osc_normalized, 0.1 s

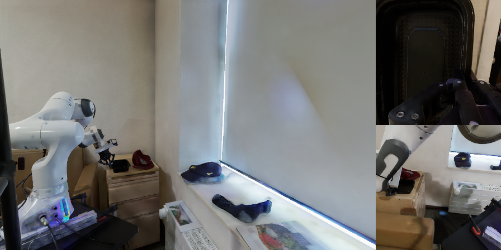R 601 389 15, 18 -35 -92, -80 49 -35, 11. Camera -366 -812 543, 88 46 -13, 47 -88 1

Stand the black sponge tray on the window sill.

[-0.006, -0.003, 0.105, 0.000, 0.000, 0.000, 1.00]
